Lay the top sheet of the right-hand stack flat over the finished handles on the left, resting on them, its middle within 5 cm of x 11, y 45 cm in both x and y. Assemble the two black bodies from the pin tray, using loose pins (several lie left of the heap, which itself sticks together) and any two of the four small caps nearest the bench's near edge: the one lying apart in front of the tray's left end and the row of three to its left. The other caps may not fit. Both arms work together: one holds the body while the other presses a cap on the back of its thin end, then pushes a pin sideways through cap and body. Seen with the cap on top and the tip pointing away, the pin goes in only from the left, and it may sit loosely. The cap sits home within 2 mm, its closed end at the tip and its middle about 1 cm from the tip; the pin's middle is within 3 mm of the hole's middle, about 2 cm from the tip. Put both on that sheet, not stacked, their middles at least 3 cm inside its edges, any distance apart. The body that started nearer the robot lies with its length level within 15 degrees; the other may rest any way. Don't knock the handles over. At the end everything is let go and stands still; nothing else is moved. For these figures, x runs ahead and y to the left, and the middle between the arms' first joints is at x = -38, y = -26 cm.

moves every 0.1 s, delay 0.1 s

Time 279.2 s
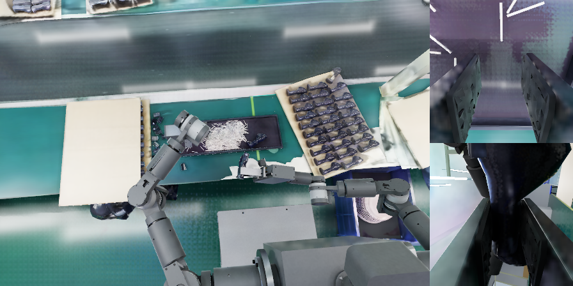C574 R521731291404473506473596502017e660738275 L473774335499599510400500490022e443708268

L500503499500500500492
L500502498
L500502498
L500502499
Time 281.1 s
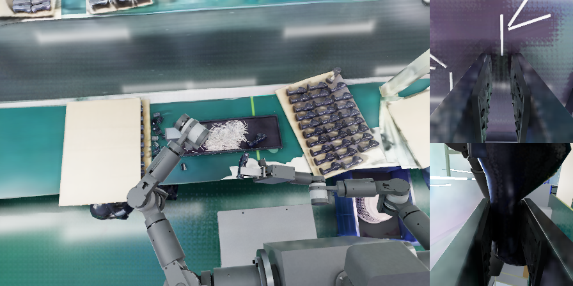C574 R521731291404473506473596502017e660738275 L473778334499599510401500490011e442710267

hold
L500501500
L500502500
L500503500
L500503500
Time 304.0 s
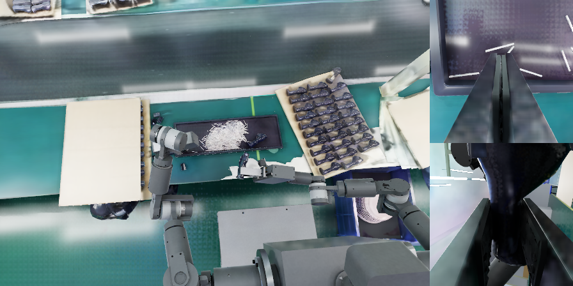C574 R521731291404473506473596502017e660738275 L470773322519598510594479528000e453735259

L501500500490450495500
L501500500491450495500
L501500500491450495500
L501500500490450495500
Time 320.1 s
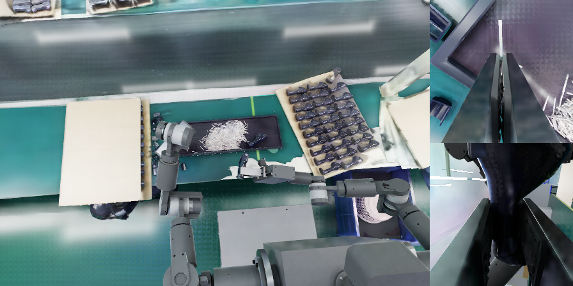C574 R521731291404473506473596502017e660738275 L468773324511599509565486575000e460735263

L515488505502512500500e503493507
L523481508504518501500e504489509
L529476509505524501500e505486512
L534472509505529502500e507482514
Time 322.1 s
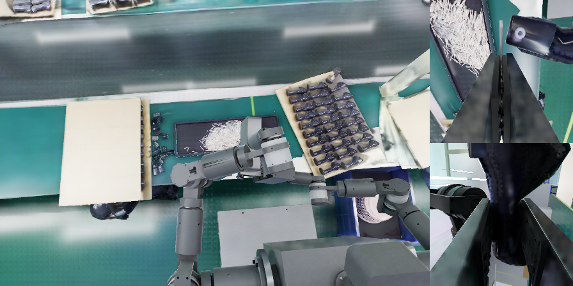C574 R521731291404473506473596502017e660738275 L522726307485598511491510401000e480684280

L500494489497515508500e508485498
L499496493497511506500e506489498
L499498496498506504500e503493499
L500499498e502497500
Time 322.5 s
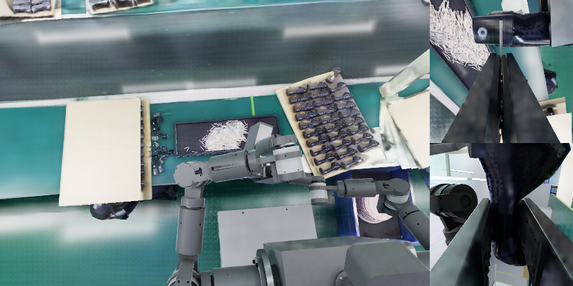C574 R521731291404473506473596502017e660738275 L522724303476597511471504405000e482679280

hold
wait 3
L494500502500502501500e495501500
L481501506498504502500e488502501
L478501507498504503500e487503500
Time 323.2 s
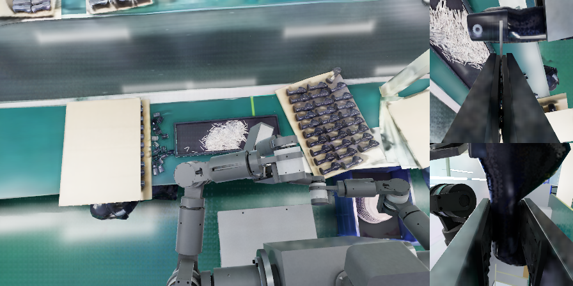C574 R521731291404473506473596502017e660738275 L520723303475596511467502406000e482678280

L489501503e494502500
hold
hold
hold
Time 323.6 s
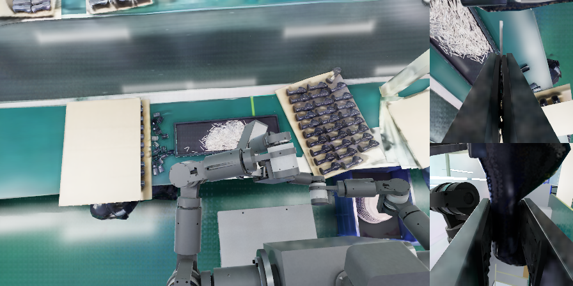C574 R521731291404473506473596502017e660738275 L516723305473596511465501406000e479678280

hold
L500504500e499503500
L502511500e499507501
L502513500e499508501
L501507500e499505501
hold
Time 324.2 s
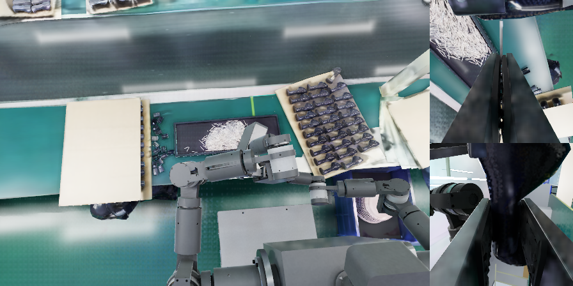C574 R521731291404473506473596502017e660738275 L516727305472595511464500407000e479680280

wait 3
L500501501
hold
L500501500
L500502501
L500502502e496494499
L500502501e496492499
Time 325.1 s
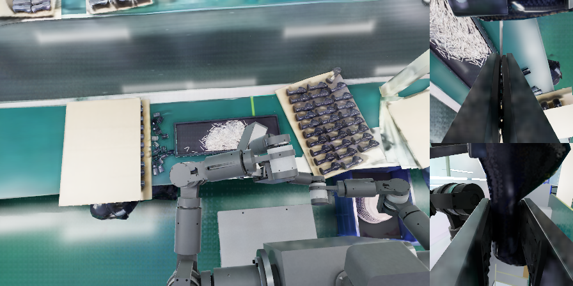C574 R521731291404473506473596502017e660738275 L516728305472596511465500406000e479681280

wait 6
L501500500
L502500500
L503501500
L502501500
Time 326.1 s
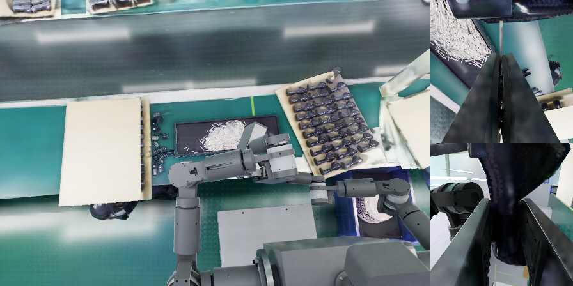C574 R521731291404473506473596502017e660738275 L516729305472596510465500406000e478679280

L502500499
L503500499
L503500500
L502500500e498494499
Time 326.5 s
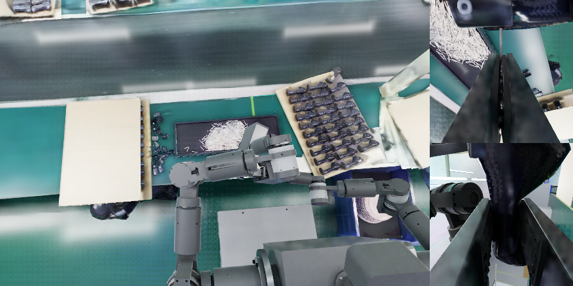C574 R521731291404473506473596502017e660738275 L517729305472596511465500406000e479679280

Le497495499
hold
hold
hold
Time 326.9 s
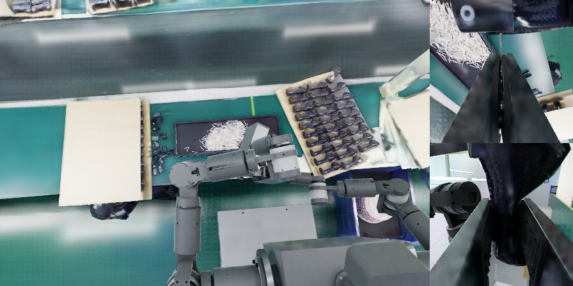C574 R521731291404473506473596502017e660738275 L518729305472596510465500407000e479678280

L501500498501497499500
L502500497502493499500
L502500497501493500500
L502500498500496500500
L502500499500498500500
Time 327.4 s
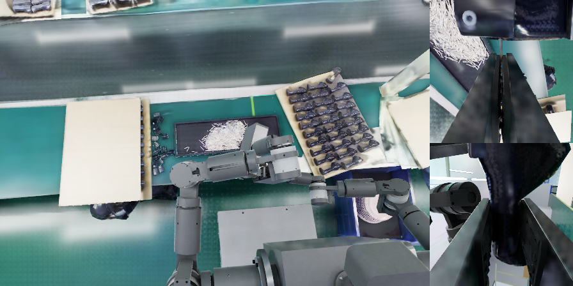C574 R521731291404473506473596502017e660738275 L518729304472596510472502404000e479678280

L502500499501498500500
L502500499
L503500499500499500500
L503500499
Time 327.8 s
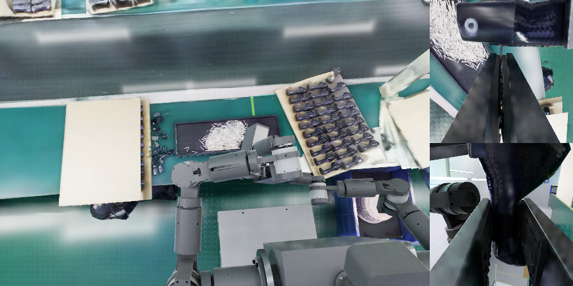C574 R521731291404473506473596502017e660738275 L519729304472596510475503403000e480678280

L502500499500499500500e499494499
L502501500e498493499
L502500500
L502500499
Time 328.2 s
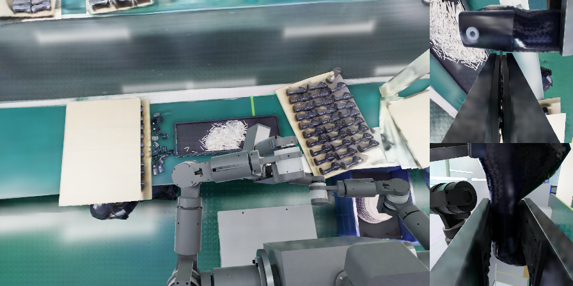C574 R521731291404473506473596502017e660738275 L520729303472595510476503403000e481676279

L502501499
L502500500
L503500500
L503501499
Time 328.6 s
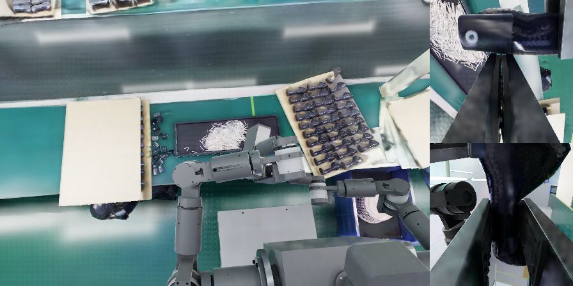C574 R521731291404473506473596502017e660738275 L520729303472595510476503403000e481676279

hold
hold
hold
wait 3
L500500500500500499514
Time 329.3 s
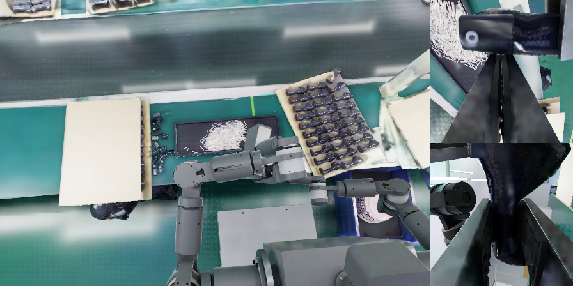C574 R521731291404473506473596502017e660738275 L521729303471595510476503403000e482676279

L500500500500500499510
hold
hold
hold
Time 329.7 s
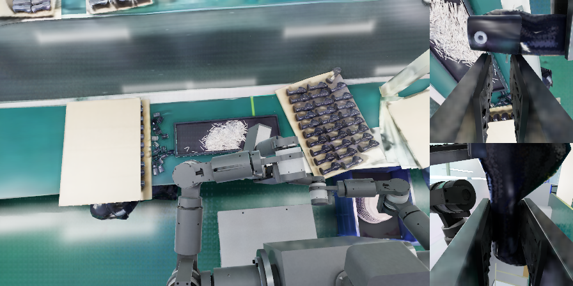C574 R521731291404473506473596502017e660738275 L521728304472595510476504403011e481675279

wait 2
L498495500500500500506
L497490500500500500506
L499487500500500500540
L501486500500500500540
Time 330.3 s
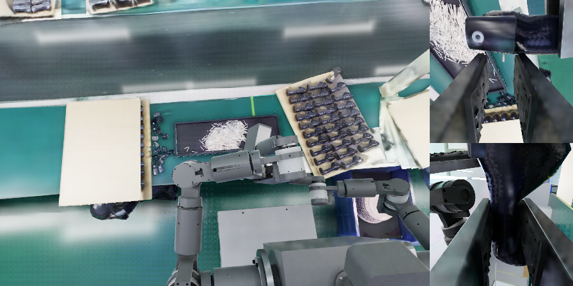C574 R521731291404473506473596502017e660738275 L521727303473596510476503403027e481674279

L501486499500500501517
L500492500
L500498500
hold
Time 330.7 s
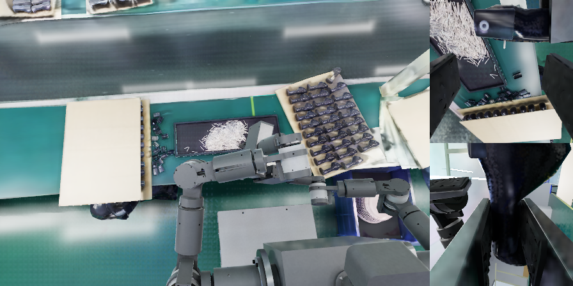C574 R521731291404473506473596502017e660738275 L521722303472596510476503403055e483671278

hold
L500499501500500500460
L500500501500500500460
L499500500501500500467
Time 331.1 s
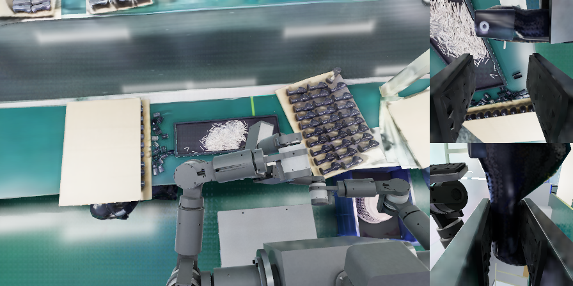C574 R521731291404473506473596502017e660738275 L521722303472596509476503403027e483671278

L499500500500500500480
hold
hold
hold
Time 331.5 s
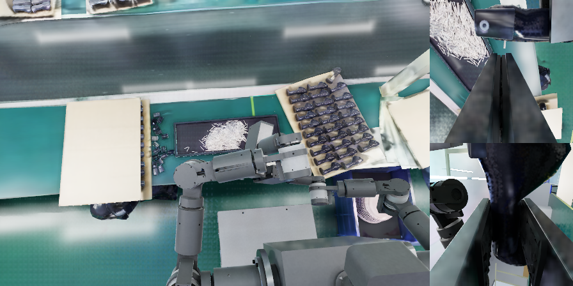C574 R521731291404473506473596502017e660738275 L521722303472596510476503403000e483671278

hold
L496504501501501504500
L491507502502502508500
L492507502502501508500
L494508502501501505500
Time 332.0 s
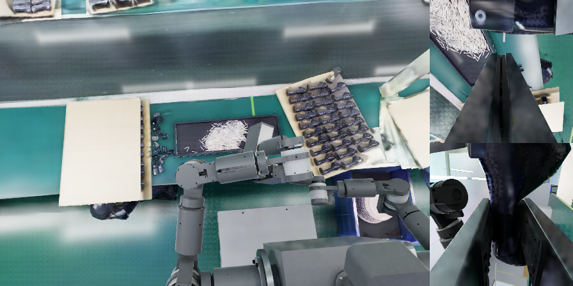C574 R521731291404473506473596502017e660738275 L519724303466593512475503403000e484672278

L495510502501501503500
L497511501
L498511501e497500500
L499507501e498497499
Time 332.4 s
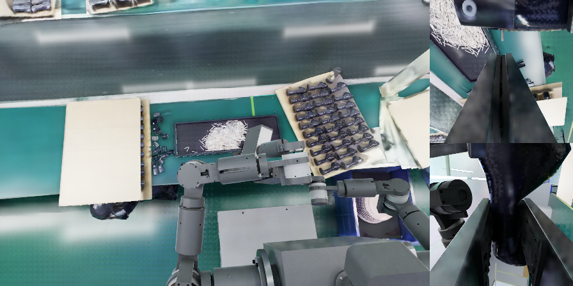C574 R521731291404473506473596502017e660738275 L517728304462592513473503404000e484674279

hold
L502500499
L504500499
L505501499
